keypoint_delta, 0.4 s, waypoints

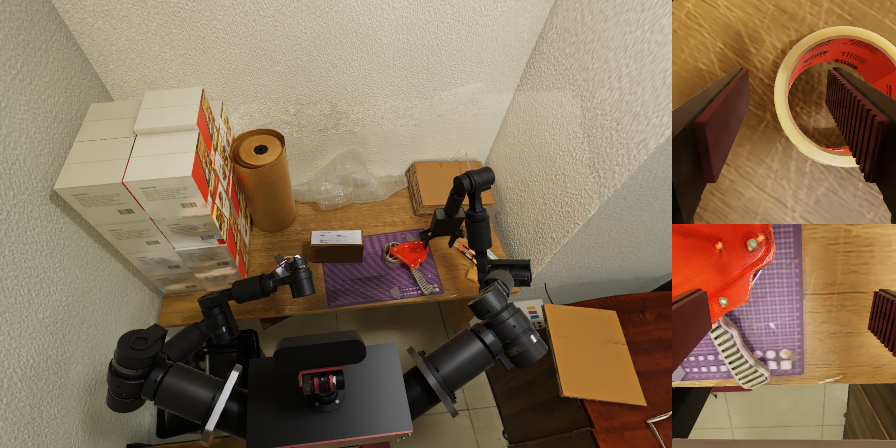R 348 1163 679, 1 100 0, 100 -1 7, 86. L -244 1224 621, -31 87 38, 77 0 63, 46. Camera 1292, -2 83 56, 100 3 0

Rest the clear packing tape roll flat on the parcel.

R500500500500500500500500500 L499519499495501494505501503
